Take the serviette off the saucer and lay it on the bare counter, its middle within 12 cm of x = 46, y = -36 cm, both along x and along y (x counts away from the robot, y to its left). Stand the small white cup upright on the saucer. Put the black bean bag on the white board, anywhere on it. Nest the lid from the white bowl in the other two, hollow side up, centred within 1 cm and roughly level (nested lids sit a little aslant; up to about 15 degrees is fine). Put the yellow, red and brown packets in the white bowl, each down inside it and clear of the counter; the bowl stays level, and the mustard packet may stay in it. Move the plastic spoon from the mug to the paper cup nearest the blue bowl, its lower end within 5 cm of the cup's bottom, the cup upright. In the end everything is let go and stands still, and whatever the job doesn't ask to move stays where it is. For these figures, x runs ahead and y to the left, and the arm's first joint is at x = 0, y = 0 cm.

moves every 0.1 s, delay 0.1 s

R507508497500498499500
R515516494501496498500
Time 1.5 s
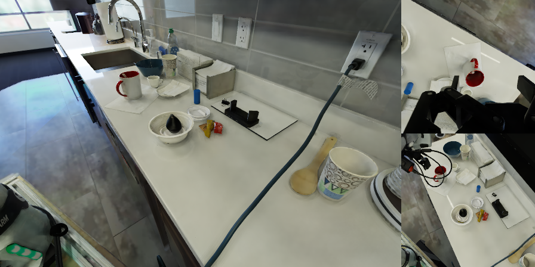C539 R419507402486597519411479540084e393445274

R531533487502492496500
R547547482503489494500
R557558476503487493500
R562563473503485492500
R562564472504484492500
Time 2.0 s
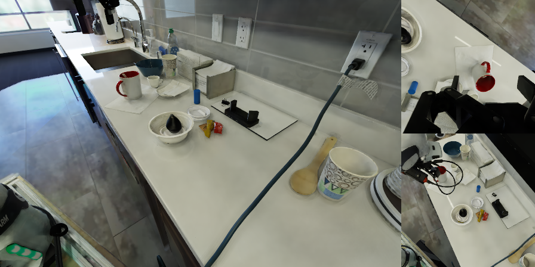C539 R431521397488597519407482531084e394445273

R562564472504484492500
R561564473504484492500
R561564473504484491500
R561564474504483491500
R562565474503483491500
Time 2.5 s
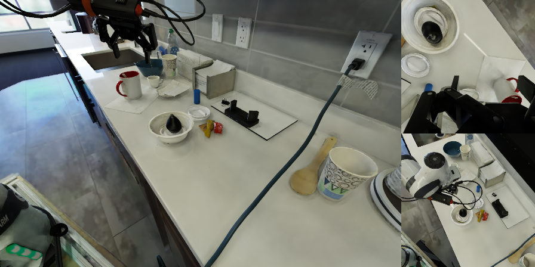C539 R453545387492597521401489512084e398444276

R560562476503484491500
R558559477502485491500
R547547483502487493500
R536537489502490495500
R522521496502493497500
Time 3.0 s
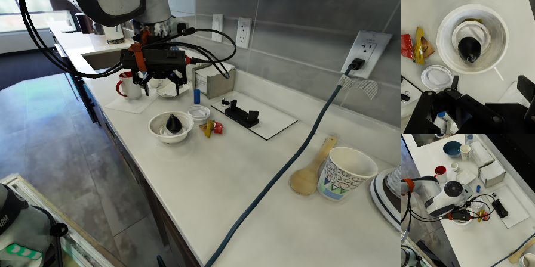C539 R473567377497597523400498495084e407443286

R513509501502496498500
R507501505502497499500
R505497506502498499500
R505496506
R505496505
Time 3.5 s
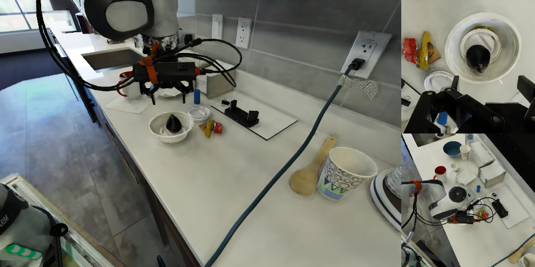C539 R476571376498597522400500491084e409443290

R504497504
R503499503
R501500501
R501501501
hold
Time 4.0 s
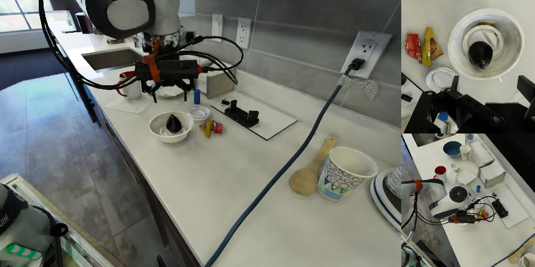C539 R477570377498597524401500490084e410444290

hold
hold
hold
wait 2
R499511500500502500484
R499522500500504500484
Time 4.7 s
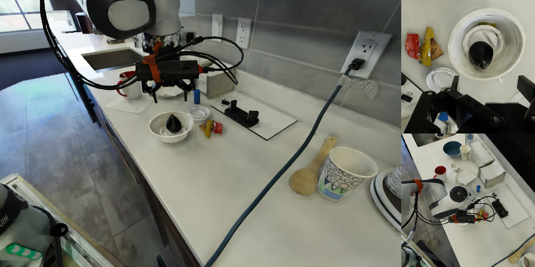C539 R478570377498597524400500490083e410444292

R498536499500506500486
R497547498499507500495
R497549498499505500500
R498546499499504499500
R499538500
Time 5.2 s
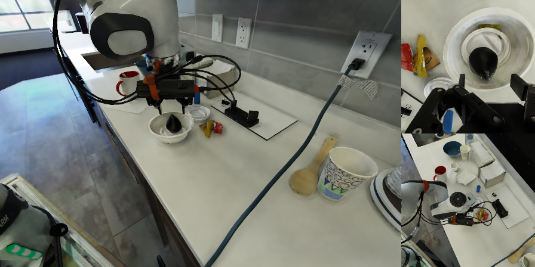C539 R477582378499597525400500498067e413445301

R499531502
R499522503
R500515506
R500509505
R499504505
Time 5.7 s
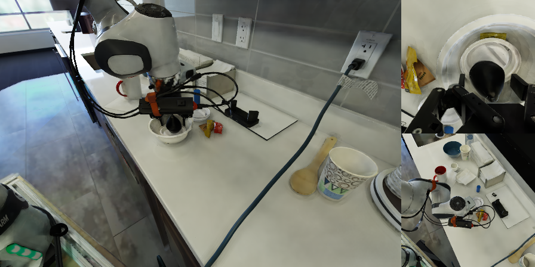C539 R477593378501597524400501499067e416448311

R499501503500499500460
R498500503500500500460
R498499502500500500460
R497499502500500500460
R497500501500500501460
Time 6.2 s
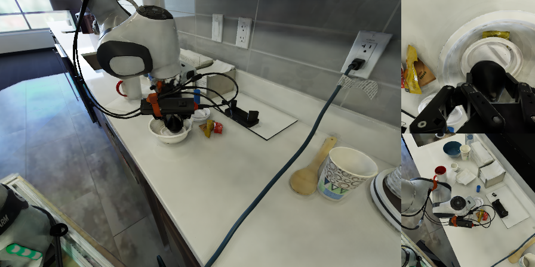C539 R478593379501597524400501499046e417448313

R497501499500500501460
R498489498500500501460
R498476498500500501460
R503452501
R507430503
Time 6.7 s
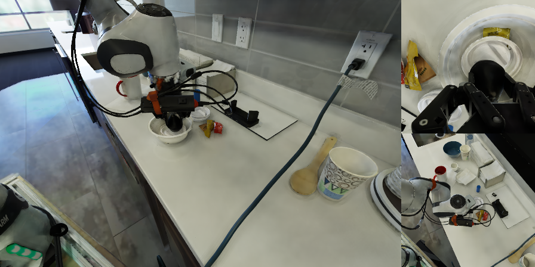C539 R478592380502597523400502498043e416448311

R528431514501512502490
R548441523502522502490
R564465531501528502490
R573488537499529503490
R579503541497529503490
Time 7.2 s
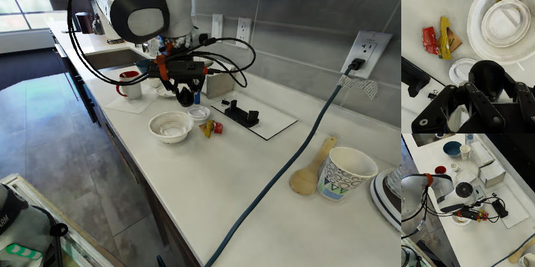C539 R491571388507596527401502516043e416446305

R584512546496530503490
R586514549496530503490
R587513550497530503490
R588510551498530502490
R589508551498530502490
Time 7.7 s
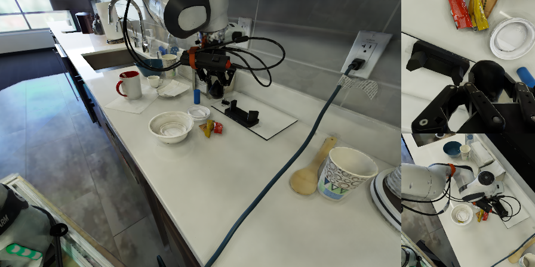C539 R519573403514596522414501550043e426457325

R585507549498529502490
R582506547498527502490
R568505539498522501490
R555503532498517501490
R536501521498511500490
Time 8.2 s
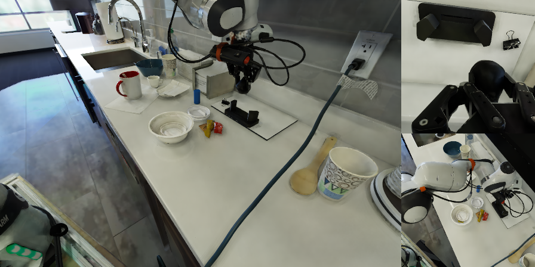C539 R546576418519597517434500575043e439476342

R522498513498507500490
R512496507498504500490
R506494503498503501490
R504493500499502501490
R503493498
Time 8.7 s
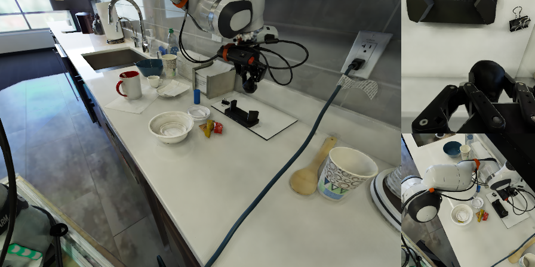C539 R552577422520597515439500579043e443485346

R503494498
R501497498
hold
hold
hold
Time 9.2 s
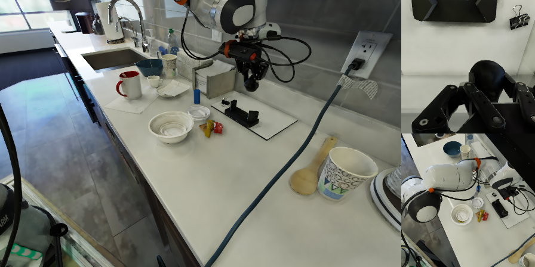C539 R553575422520597514440500580043e444485346

hold
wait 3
R500510501
R500521501
R500531501
R501538501
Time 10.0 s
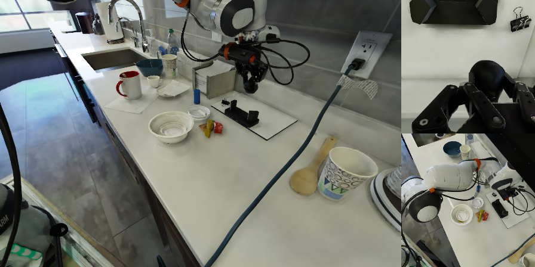C539 R552578421519597514440500580042e444487346

R502537503
R502533503
R502524503
R502516503
R503508503
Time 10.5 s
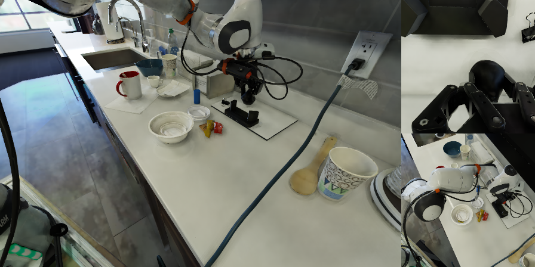C539 R552591421519597512441502581042e445492349

R503503503
R503501503502499499524
R503500503502499499524
R503500503502499499524
R502500502502499499518
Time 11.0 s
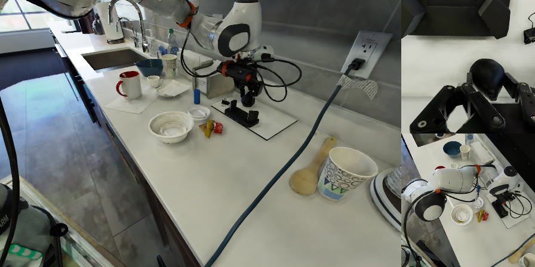C539 R552592421519597512441502581052e445492349

R502486501501499500510
R500472500
R488451491500503501460
R474434480499507503460
R448447458497518507460
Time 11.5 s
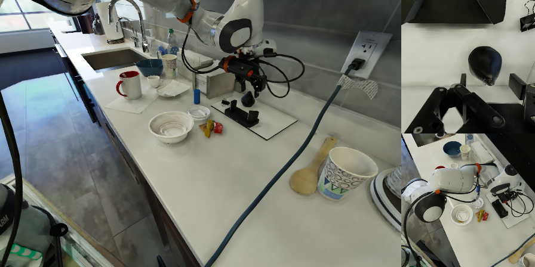C539 R554585423522596516442500581060e444489347

R425466440496527510462
R407489428496532512470
R398503421496534512479
R397508419497535511487
R398508419498535510500
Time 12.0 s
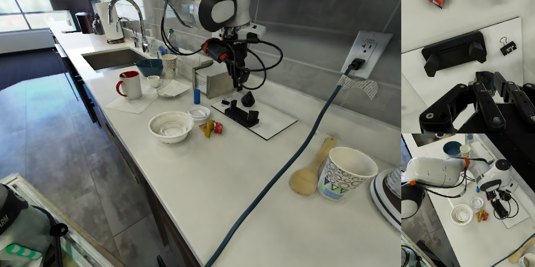C539 R534575408517598508471497596019e430469340

R398506420500535510500
R399505421501535510500
R398505423502535511500
R397505425502535511500
R400505430503533511500
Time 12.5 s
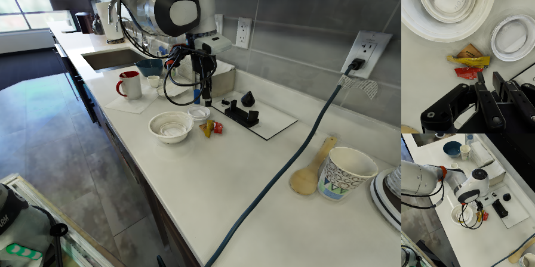C539 R505578383510599498516500599017e417453323

R402505436504532511500
R416504449506526510500
R430502460506520509500
R452500474505513506500
R469499484504508504500
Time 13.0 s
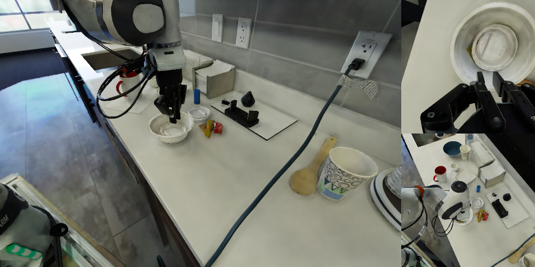C539 R479580365501600498548502588017e416445295

R480499491502504503500
R486501493501502502500
R489502493
R489503493
R491502494
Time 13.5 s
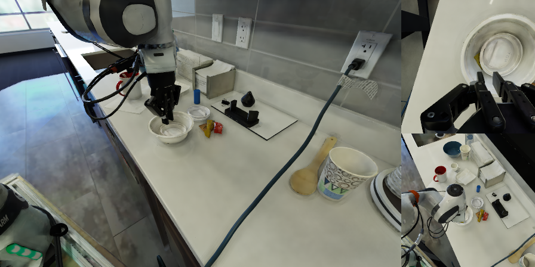C539 R475579363499600500551500586017e416445287

R493501496
R497499497
R499499498
hold
hold
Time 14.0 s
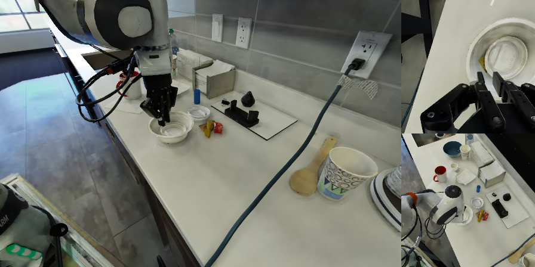C539 R472579362498600501552500586017e416445285

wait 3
R499512503
R497524507
R496536510500500499500
R496545512
R500546509
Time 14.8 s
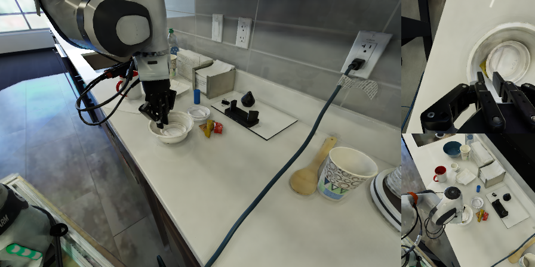C539 R470584363497600502553500585017e416445289

R505543506498498497500
R509534504498498497500
R511526503499498497500
R510516503499498497500
R510509505500498497500
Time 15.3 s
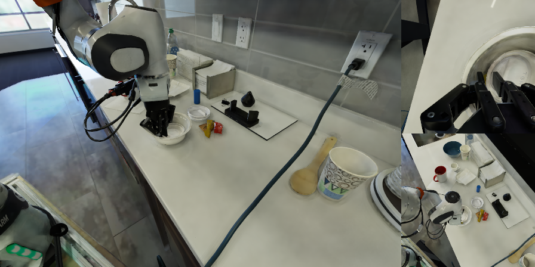C539 R468596363497600501553501585017e415446306

R509504506500498498500
R508502507
R507502507501498498483
R507502506500498498483
R506503505500498498486
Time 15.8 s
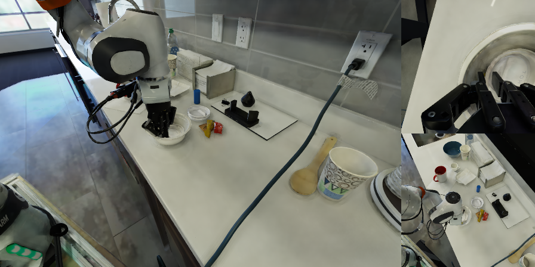C539 R469597364497600501553500585013e414447308

R504503503499499499490
R502488500499499499490
R500473498499500499490
R507452506501501498490
R511432518506502499490
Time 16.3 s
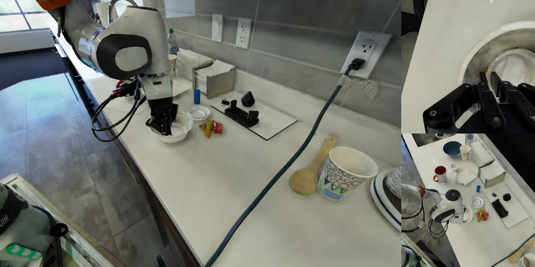C539 R472595366502600499550500587010e414446308

R517439527510503498490
R522454528511503497490
R515474515507503498490
R508488504503503499490
R503494499
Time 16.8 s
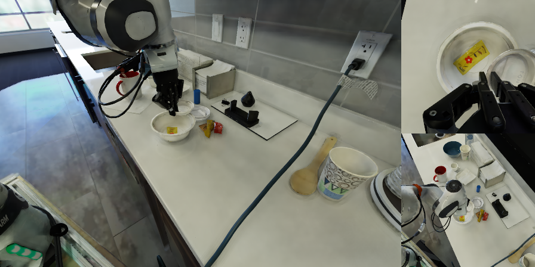C539 R479579376506599509550490586010e416445297

R502496498
R502496498
R502496498
R502496498
R501496498
R500496498
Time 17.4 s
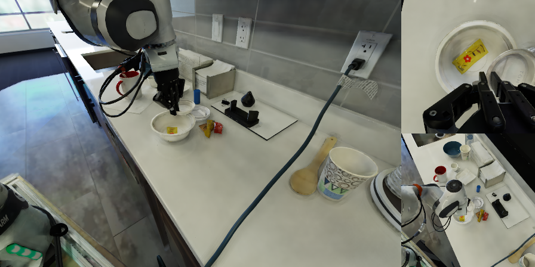C539 R479579376506599509551489585010e416445297

R499496499
R499497499
R498499498
R498500497
R497501497
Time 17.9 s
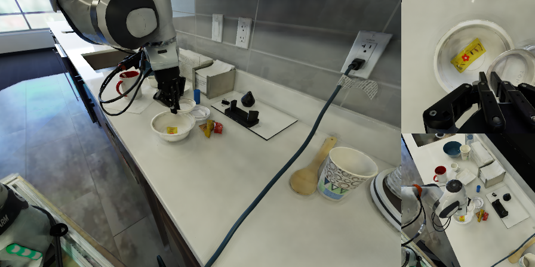C539 R480578376507599510552488585010e416445296

R497502497
R497502498
R498501499
hold
hold
